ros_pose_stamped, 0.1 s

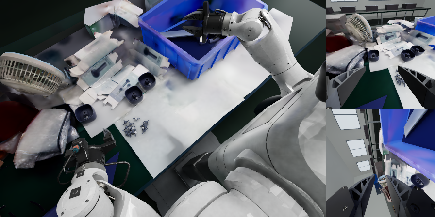R 497 -226 306, 86 44 -27, -32 4 -95, 27. L 356 321 217, 78 -18 -60, -23 -97 -2, 90. Camera 108 203 746, 31 -25 -92, -63 -78 0
right_pose: {position: {x: 0.4966, y: -0.2264, z: 0.3063}, orientation: {x: -0.640, y: 0.475, z: -0.266, w: 0.543}}
right_gripper: {position: 0.0270}
left_pose: {position: {x: 0.3555, y: 0.3214, z: 0.2169}, orientation: {x: 0.887, y: -0.110, z: 0.447, w: 0.043}}
left_gripper: {position: 0.0898}

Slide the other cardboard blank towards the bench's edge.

right_pose: {position: {x: 0.4966, y: -0.2266, z: 0.3061}, orientation: {x: -0.639, y: 0.475, z: -0.266, w: 0.543}}
right_gripper: {position: 0.0279}
left_pose: {position: {x: 0.3582, y: 0.3397, z: 0.2003}, orientation: {x: 0.898, y: -0.104, z: 0.427, w: 0.017}}
